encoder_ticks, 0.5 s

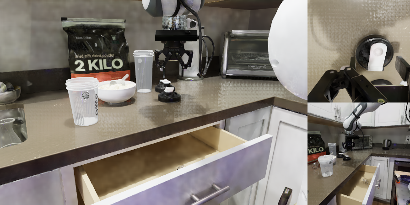R joints -16 18 -1 -109 -2 135 22, 620 -199 108, 10 -7 -99, 60 80 0, 66. Camera -47 286 268, 82 -49 -31, -51 -86 0
1863,2254,2035,802,2023,3584,2303,66

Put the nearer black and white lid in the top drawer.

1863,2355,2035,945,2028,3529,2314,66
